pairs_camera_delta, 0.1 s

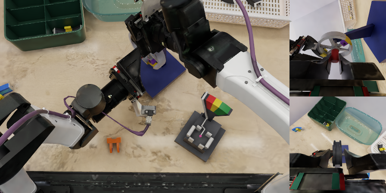R -6 -156 707, -58 -44 69, 74 -64 21, 54. L -18 -108 766, 73 -65 23, -21 11 97, 24. Camera 848, -1 -33 -94

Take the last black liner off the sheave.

R: position x=+4 y=-1 z=-2 rotation rx=+1.1 ry=-1.0 rz=+0.9 grip=+1 | L: position x=+0 y=+3 z=+2 rotation rx=+1.3 ry=-0.6 rz=+0.8 grip=-15
